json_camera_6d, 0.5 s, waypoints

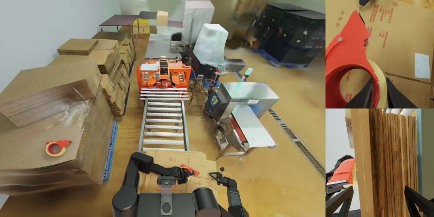R 399 569 1106, -90 -19 39, 16 68 71, 77. L 181 533 993, 56 56 62, 3 73 -68, 21. Camera 2155, 3 -67 -74
{"right": {"position": [0.399, 0.569, 1.106], "rotation": [0.400, -0.705, 0.586, 0.160, 0.683, 0.713], "gripper": 0.077}, "left": {"position": [0.181, 0.533, 0.993], "rotation": [0.830, -0.400, -0.389, 0.030, 0.728, -0.685], "gripper": 0.021}}

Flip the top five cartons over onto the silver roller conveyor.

{"right": {"position": [0.356, 0.565, 1.101], "rotation": [0.327, -0.729, 0.601, 0.133, 0.665, 0.735], "gripper": 0.077}, "left": {"position": [0.116, 0.500, 0.975], "rotation": [0.815, -0.410, -0.410, 0.034, 0.740, -0.672], "gripper": 0.000}}
